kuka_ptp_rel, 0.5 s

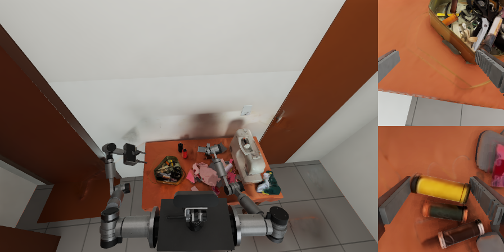R joints 149 -109 -91 -42 -24 71 26, 640 -157 57, 56 -11 -82, -18 -98 1, 59. L joints -127 -74 83 -84 -56 111 64, 509 364 152, 17 -66 -73, -97 -25 0, 79. Camera -113 31 1274, 65 -2 -76, -1 -100 1

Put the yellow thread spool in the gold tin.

R: PTP_REL {A1 -5.09, A2 -2.94, A3 -8.23, A4 -9.44, A5 1.28, A6 2.54, A7 -0.13}
R: GRIP(42.4)
L: GRIP(79.5)
